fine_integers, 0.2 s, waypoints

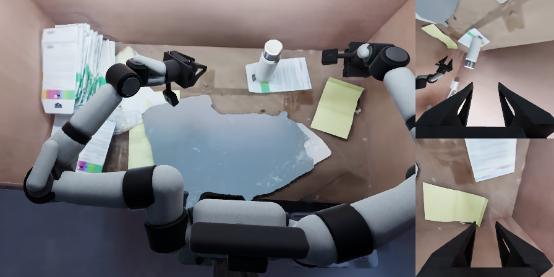R 547 -367 149, 18 -7 -98, 98 -7 18, 39. L 490 121 242, 53 -64 -56, 62 74 -26, 50. Base. Camera 100 54 903, 25 4 -97, 5 -100 -3
54695,-36660,14870,21714,20209,1231,3867,49018,12080,24236,6164,21601,-6765,4989,0,0,0

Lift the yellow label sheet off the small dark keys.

55293,-37655,13827,23182,19470,923,4032,49009,12096,24211,6169,21621,-6758,5004,-1,0,-1
